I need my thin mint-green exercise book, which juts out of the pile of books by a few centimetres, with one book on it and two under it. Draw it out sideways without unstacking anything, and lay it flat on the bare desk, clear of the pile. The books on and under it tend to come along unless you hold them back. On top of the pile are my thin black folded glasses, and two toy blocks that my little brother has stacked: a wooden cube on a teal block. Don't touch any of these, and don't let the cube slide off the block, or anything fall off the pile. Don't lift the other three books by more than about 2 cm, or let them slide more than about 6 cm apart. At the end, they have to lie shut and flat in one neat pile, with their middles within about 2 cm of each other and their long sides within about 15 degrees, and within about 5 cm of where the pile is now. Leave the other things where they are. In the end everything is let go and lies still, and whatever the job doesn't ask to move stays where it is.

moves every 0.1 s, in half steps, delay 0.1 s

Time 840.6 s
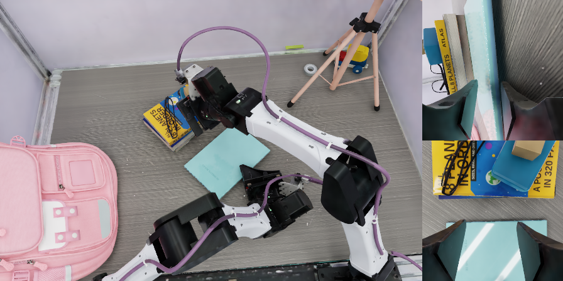C562 R488690369455573551575500566064 L521720340486537592519592466027

L545474463501496480500
L534452470505494484500
L521434481507492488500
L506424496509490491500
L500416504509490489500
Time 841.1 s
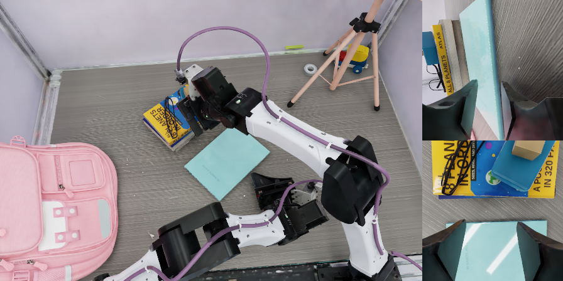C562 R488691369455573551575500566064 L528717333489541590521590461027

L497422508511490487500
L501428508513492485500
L505434510513492483500
L507442511513492483500
L507444511513492483500
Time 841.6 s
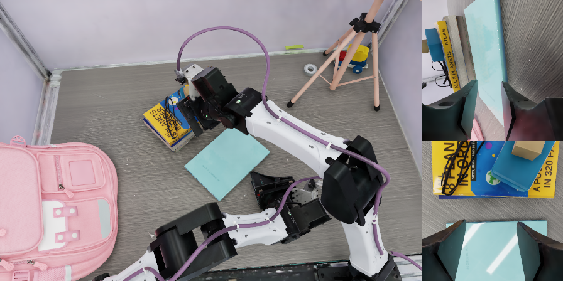C562 R488691369455573551575500566064 L527714333487542590519590460027

L509444511515492481500
L507446511515494483500
L503456510513494487500
L501474508511496493500
L500494506506496496500
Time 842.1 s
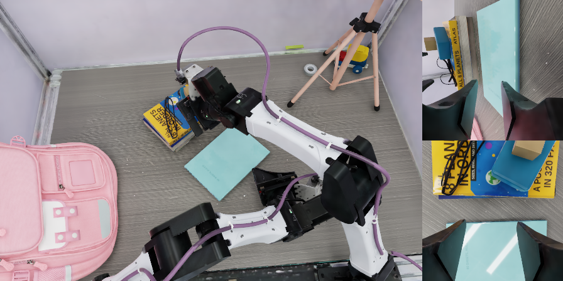C562 R488691369455573551575500566064 L529706334489539592527590465027

L500506504
L498510502
L500510502
L500512500
L500512500
